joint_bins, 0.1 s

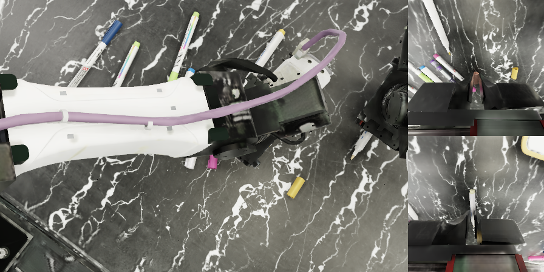R joints 26 132 106 -46 7 25, 447 -100 28, 35 3 -94, 0 -100 -3, 11. L joints -41 118 81 -35 -10 -30, 326 38 19, 35 -6 -94, -15 -99 1, 11. Camera 178 -4 760, 15 12 -98, 58 -82 -2

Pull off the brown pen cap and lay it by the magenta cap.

128 129 128 128 128 128 0 128 128 127 130 127 128 0
